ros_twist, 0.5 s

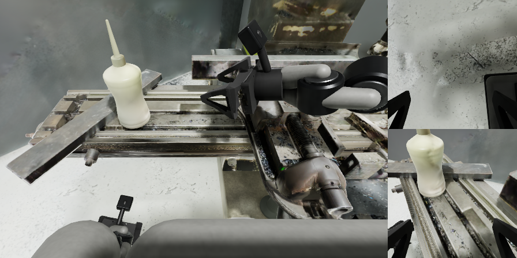R 410 15 129, 43 84 -33, 89 -45 0, 88. L 279 308 -360, 47 16 -87, -9 -97 -23, 89. Base. Camera 63 61 362, 69 0 -72, 0 -100 1

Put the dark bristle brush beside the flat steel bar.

right_twist: {linear: {x: -0.018, y: -0.264, z: 0.011}, angular: {x: -0.22, y: 0.17, z: -0.39}}
right_gripper: {position: 0.088}
left_twist: {linear: {x: 0.000, y: 0.000, z: 0.000}, angular: {x: 0.00, y: 0.00, z: 0.00}}
left_gripper: {position: 0.089}
cmd_vel: {linear: {x: 0.000, y: 0.000}, angular: {z: 0.000}}
